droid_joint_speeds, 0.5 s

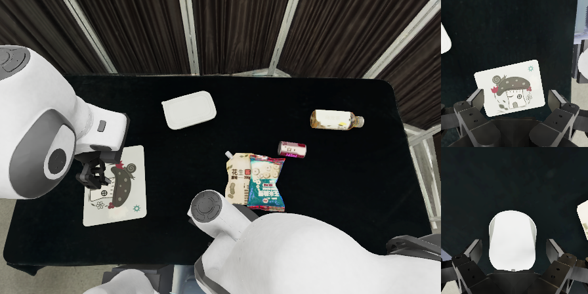R joints 55 6 -7 -165 -6 160 -52, 195 -38 16, -10 -18 -98, 87 -49 0, 85. L joints 0 -40 0 -154 0 112 46, 321 252 302, -4 1 -100, -100 2 4, 85. Camera 159 -7 853, 36 1 -93, 5 -100 1

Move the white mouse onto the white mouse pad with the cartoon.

[-0.05, -0.57, -0.02, -0.03, -0.05, -0.54, 0.00, 0.00, 0.00, 0.00, 0.00, 0.00, 0.00, 0.00, 0.00, 0.00]
